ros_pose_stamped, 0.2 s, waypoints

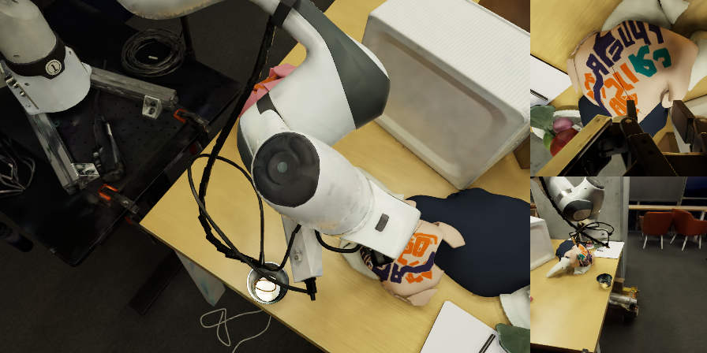R 815 83 169, 32 44 -84, -73 68 8, 39. Camera 796 -225 751, -30 41 -86, 81 59 0
pose: {position: {x: 0.8148, y: 0.0828, z: 0.1693}, orientation: {x: -0.371, y: 0.884, z: 0.146, w: 0.243}}
gripper: {position: 0.0392}

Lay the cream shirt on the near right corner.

pose: {position: {x: 0.8157, y: 0.0835, z: 0.1712}, orientation: {x: -0.370, y: 0.883, z: 0.148, w: 0.247}}
gripper: {position: 0.0395}
